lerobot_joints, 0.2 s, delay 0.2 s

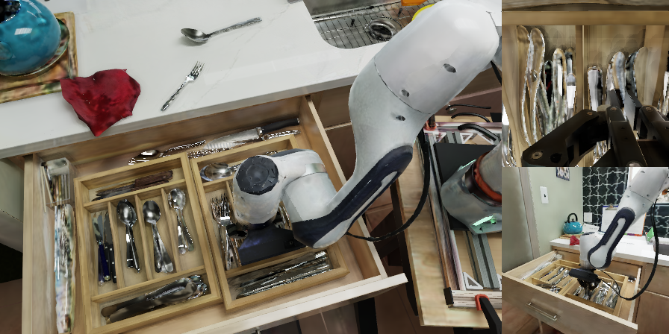R joints 0 28 11 -124 -13 153 91, 547 114 -163, 0 -1 -100, 94 33 0, 14. Camera 546 377 708, 2 -46 -89, -100 -5 0
{"j1.pos": -0.2, "j2.pos": 28.3, "j3.pos": 11.4, "j4.pos": -124.4, "j5.pos": -12.8, "j6.pos": 152.9, "j7.pos": 91.2, "grip.pos": 15}

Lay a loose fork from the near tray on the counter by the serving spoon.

{"j1.pos": -0.8, "j2.pos": 27.5, "j3.pos": 11.8, "j4.pos": -123.8, "j5.pos": -12.2, "j6.pos": 151.9, "j7.pos": 90.4, "grip.pos": 15}
